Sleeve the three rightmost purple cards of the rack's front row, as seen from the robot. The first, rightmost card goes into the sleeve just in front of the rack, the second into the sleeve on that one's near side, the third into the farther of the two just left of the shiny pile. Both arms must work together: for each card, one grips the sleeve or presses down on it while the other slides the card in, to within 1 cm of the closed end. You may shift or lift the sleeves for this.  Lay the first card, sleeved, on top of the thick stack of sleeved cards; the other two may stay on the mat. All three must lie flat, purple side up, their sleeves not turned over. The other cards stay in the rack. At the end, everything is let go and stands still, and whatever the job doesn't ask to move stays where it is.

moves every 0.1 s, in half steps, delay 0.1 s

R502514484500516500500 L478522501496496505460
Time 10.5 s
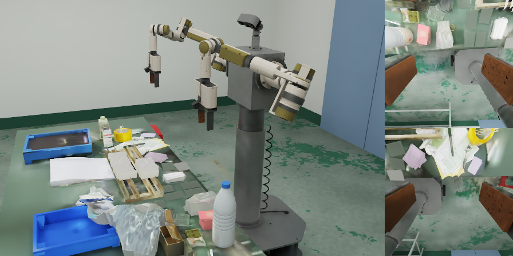C520 R445628778499600502463498593084 L513628605502600500468501595085

R502524473500532500500 L458546504493494508460
R506538462500546500500 L445562503492494510462
R507548452500556500500 L435570504490490511475
R505550446500560500500 L435574508491490512492
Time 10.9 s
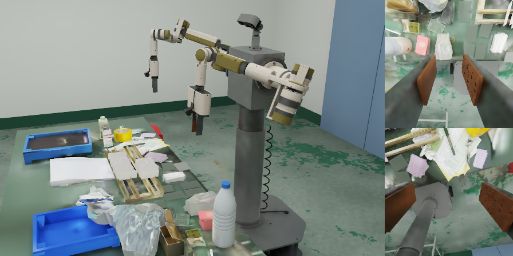C520 R446637769499600502497498600084 L500639604492599492460504592027

R504552444498562499500 L436576517493494512500
R506552445500562500500 L439576522493496514500
R507552447500562500500 L438576528494498515500
R508554445500560500500 L442576536496498516500
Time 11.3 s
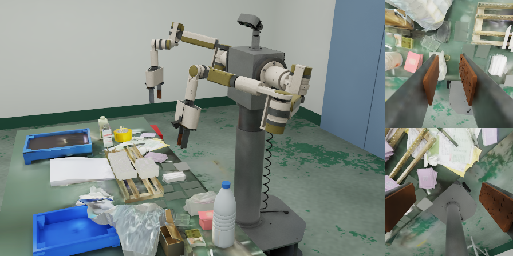C520 R449649756499600501545499589084 L485655608480597486457504590025

R505554446501562498500 L445576544498498516500
R506554445501562498500 L451572552500502517500
R508554445500562500500 L454570560502504518500
R508552445500562500500 L460568568505504517500
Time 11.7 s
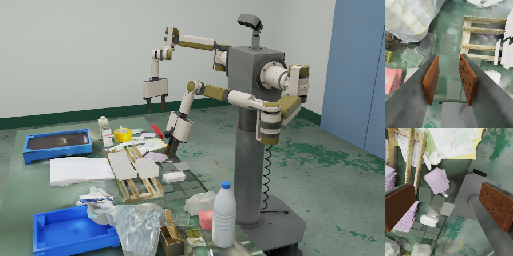C520 R451661743500600501582499557084 L473669618465593485456498590025

R507552447500562500500 L464564574507504515500
R507554447500562500500 L470558581509504516500
R505554446500562500500 L475554585509506516500
R503554446500562500500 L482548578510506514500
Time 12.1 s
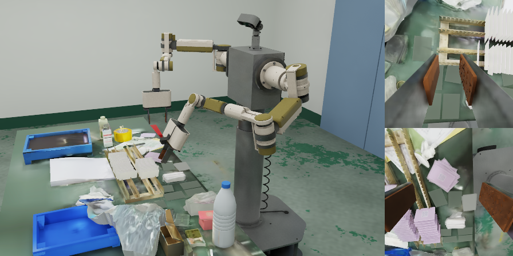C520 R453673730500600500599500512084 L464681635452587492461487591025

R503556446501562498500 L486542572508506514500
R496560447503560499500 L491532554505504508500
R492564446502558501500 L496526539507502505500
R488566446500558500500 L497514518
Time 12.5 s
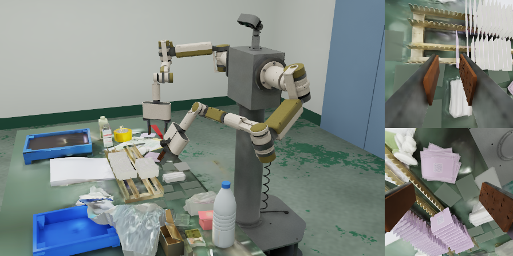C520 R453686717500600500594500465084 L461687647444583498466479591025

R485570448500558500500 L501506503
R484568451500554500500
R483564453501550498500
R484554462503544499500
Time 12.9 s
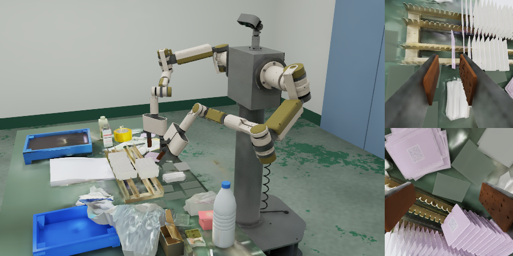C520 R451701705501600499571499429084 L461688648444583499466478591025

R486544469502536501500
R488532481500524500500
R489524490500516500500
R490522498502510501500
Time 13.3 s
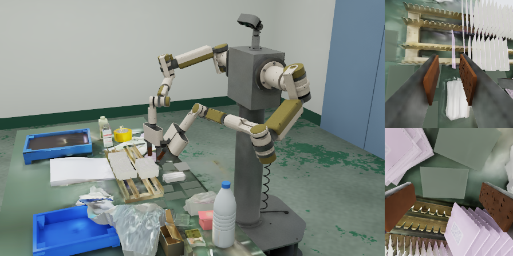C520 R450709699501600499556499417084 L462688648444583499466478591025

R492522505
R491512507
R491502507
R489498507
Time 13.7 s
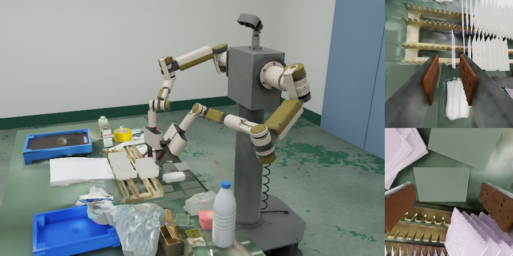C520 R450712699501600500555499416084 L462688648444583499466478591025

R489498507
R494498504
R497498503
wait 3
R493516506
R488530510
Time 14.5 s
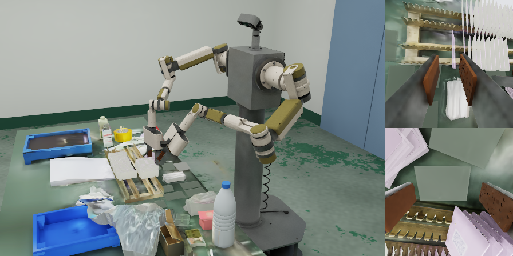C520 R449713699501600500555500416084 L462688648444583499466478591025

R495530509
R499526502
R504518495
R507508492
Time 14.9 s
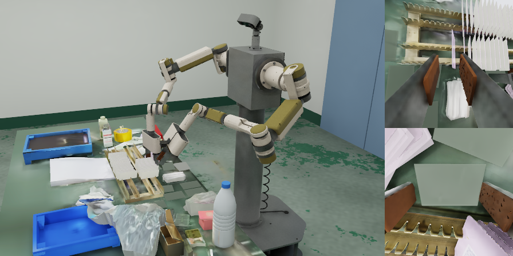C520 R447718701501600500554500416084 L462688648444583499466478591025

R506504496502502501500
R502504501505502504500
R500504500507500505500
R503506499506500502500
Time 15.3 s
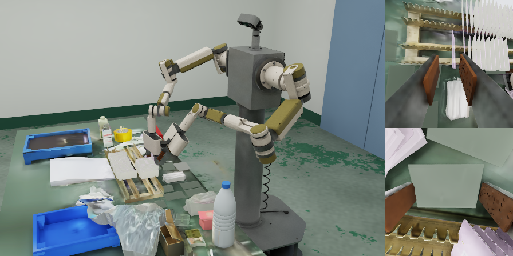C520 R448719700498600503554503416084 L462688648444583499466478591025

R503504499
hold
hold
hold
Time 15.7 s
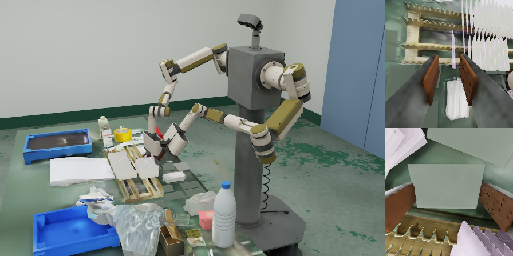C520 R448719700498600504554505416084 L462688648444583499466478591025

R500500500500500500479
R500500500500500500479
R502500501500500500490
R504500500
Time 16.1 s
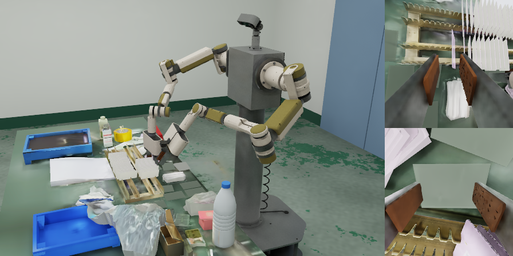C520 R447719701497600505553505416064 L462688648444583499466478591025

hold
hold
hold
R506486502500498500500
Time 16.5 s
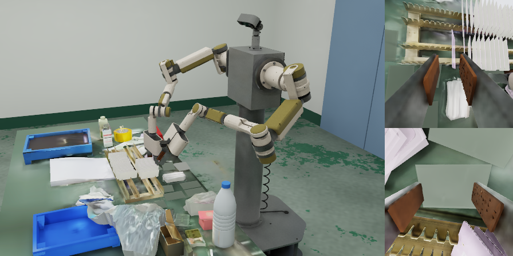C520 R448719700498600505554505416063 L462688648444583499466478591025

R509474505500496500500
R515462512500494500500
R523456517500492500500
R528460534500494500500
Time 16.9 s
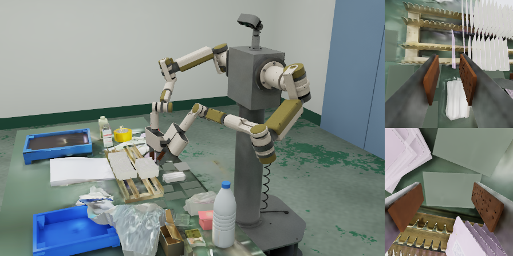C520 R452712702498600504558505419063 L462688648444583499466478591025

R529464549
R526476574500496500500
R520486597499494502500
R514502607500494500500
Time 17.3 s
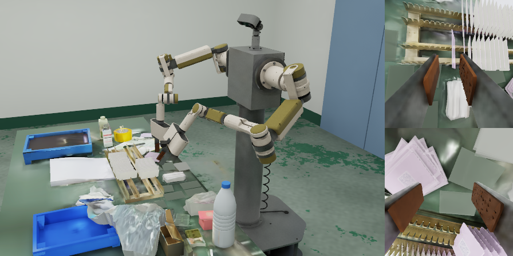C520 R458706717497600504561505421063 L462688648444583499466478591025

R510512606500492500500
R508518599500492500500
R508522593500492500500
R504524574
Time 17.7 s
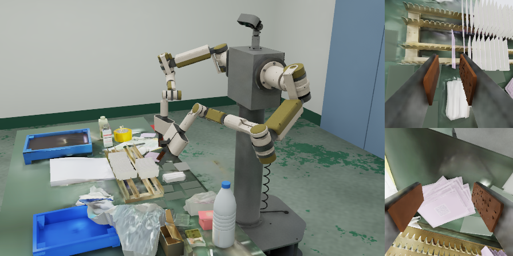C520 R460708736497600504565505424063 L462688648444583499466478591025

R501526556501496498500
R498530533
R495532519
R497532508
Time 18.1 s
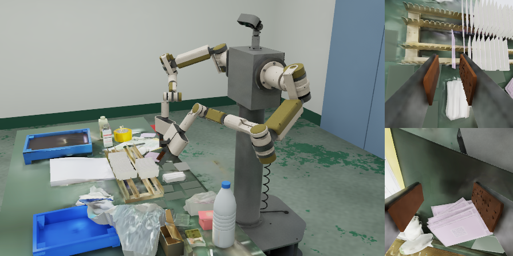C520 R460715746498600503567504426063 L462688648444583499466478591025

R501530503
R502516501
hold
hold
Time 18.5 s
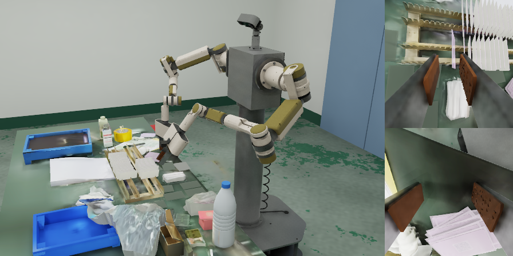C520 R460719747498600504567504426063 L462688648444583499466478591025

hold
R500500500500500500521
R500500500500500500521
hold
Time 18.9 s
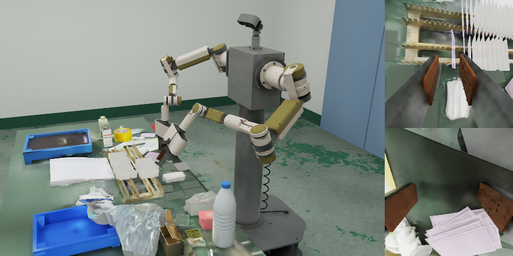C520 R460719747498600504567504426084 L462688648444583499466478591025

hold
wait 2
R500486500
R499472502
R496472488499502502500
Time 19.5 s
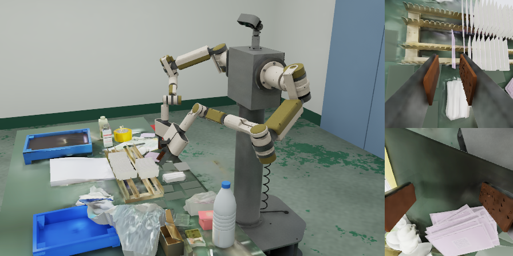C520 R460717746498600503567504426084 L462688648444583499466478591025

R495478475
R493476444500504500500
R489472419498506499500
R480476399496506499500
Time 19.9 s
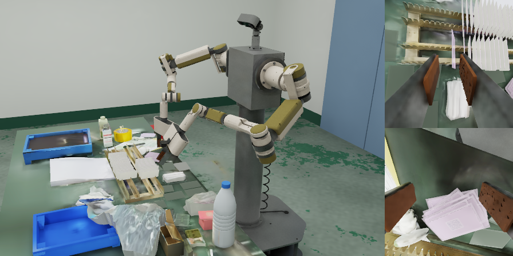C520 R459712739498600504565505424084 L462688648444583499466478591025

R470482386496508499500
R468490386496510499500
R468498390496510499500
R473504411499510497500
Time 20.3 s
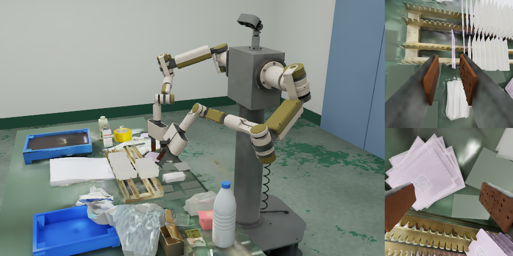C520 R451709713499600501558501419084 L462688648444583499466478591025

R482506427499510497500
R489510449498506499500
R495512466498504499500
R499518485
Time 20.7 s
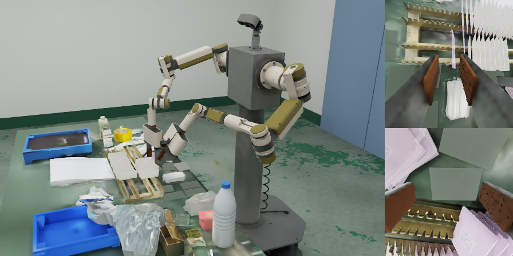C520 R448711702500600500554500416084 L462688648444583499466478591025

R499524497
R499514502
hold
hold
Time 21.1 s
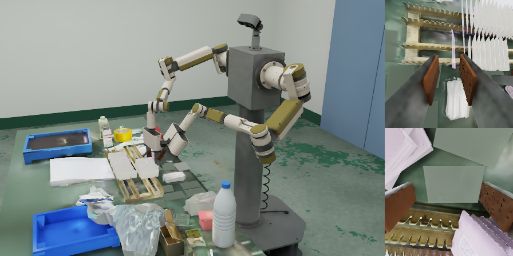C520 R448714701501600500553500415084 L462688648444583499466478591025

hold
R503510491
R509520482
R509522488
R504520495
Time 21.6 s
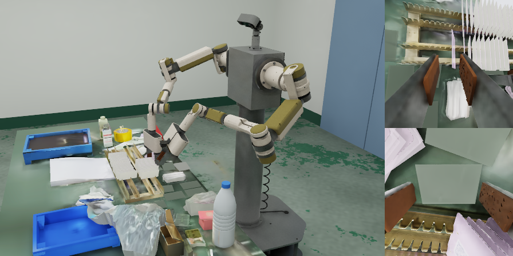C520 R449717699501600500553500415084 L462688648444583499466478591025

R504512495
R507504492
R504502495504500501500
R503502499507500505500
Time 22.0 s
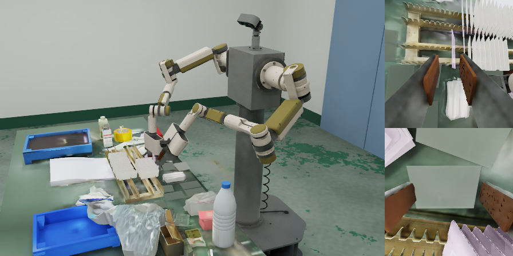C520 R450719697500600501554501416084 L462688648444583499466478591025

R503504497505500504500
R501504498506500502500
hold
hold
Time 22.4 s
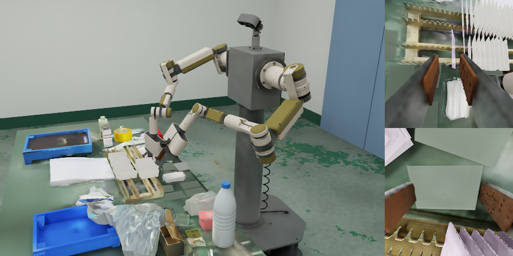C520 R450720697498600505553505416084 L462688648444583499466478591025

hold
hold
R500500500500500500479
R500500500500500500479
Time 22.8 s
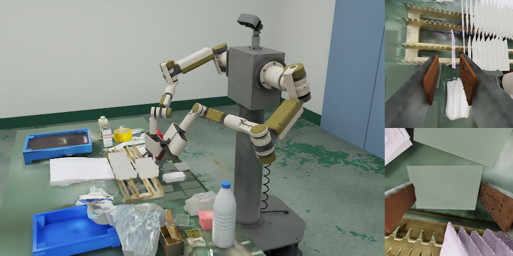C520 R450720697498600505553505416083 L462688648444583499466478591025

R500500500500500500482
R500500500500500500482
R500500500500500500482
R502490505
R504480512
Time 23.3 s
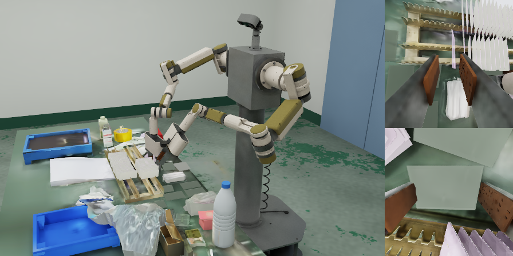C520 R450719697498600505554505416081 L462688648444583499466478591025

R507468522
R512458532499498502490
R516458549499496502490
R518462562500496500490
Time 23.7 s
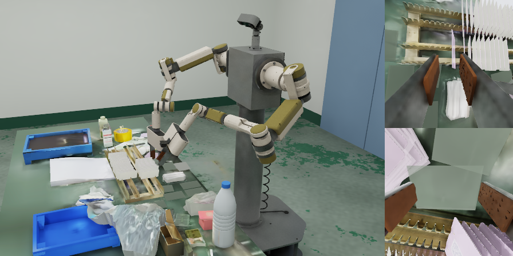C520 R454711704497600504555505417081 L462688648444583499466478591025

R521468580500494500490
R525472594500494500490
R524486601500492500490
R519500603500492500490
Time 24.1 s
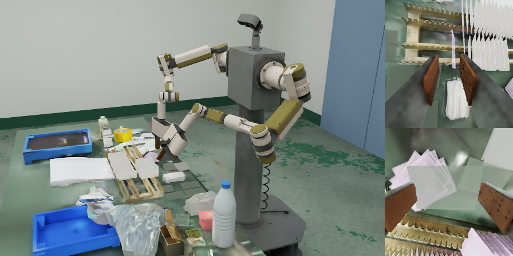C520 R459705723497600504560505420081 L462688648444583499466478591025

R517516598500492500490
R512526590500492500490
R506536570
R498540551500498500490
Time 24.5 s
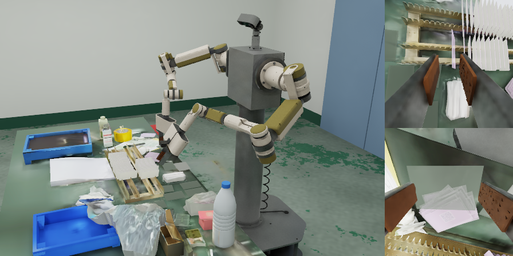C520 R462710741497600504564505423081 L462688648444583499466478591025

R496542535
R492544527
R496532516
R499520508
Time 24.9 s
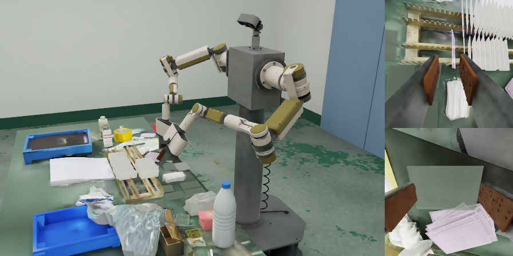C520 R461718747497600504564505424081 L462688648444583499466478591025

R501510503
hold
hold
hold
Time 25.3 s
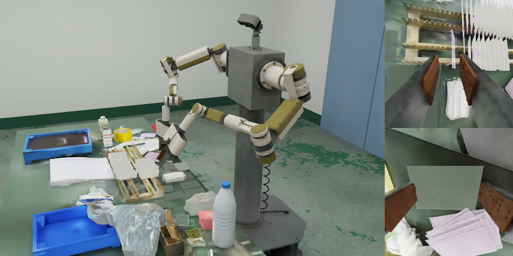C520 R461719747497600504564505424081 L462688648444583499466478591025

R500500500500500500514
hold
hold
hold
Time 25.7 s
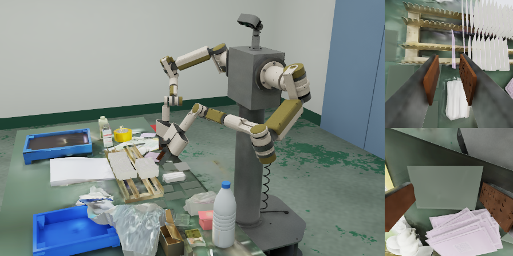C520 R461719747497600504564505424085 L462688648444583499466478591025

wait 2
R500490500
R503480499
R501478498500498500500
R501480498500496500500
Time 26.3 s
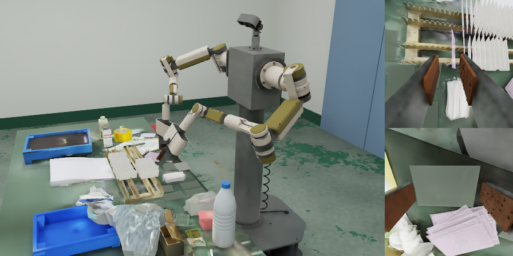C520 R461717747497600504565505424085 L462688648444583499466478591025

R503480492501476498500
R507478488499456497500
R505480493499436497500
R499484502499420497500
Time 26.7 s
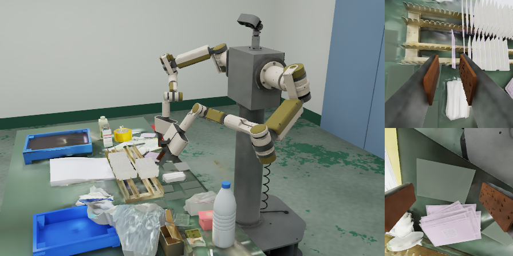C520 R462712745498600503587504451085 L462688648444583499466478591025

R493488508499414497500
R488492515499410497500
R482496521499414497500
R478500526501418498500
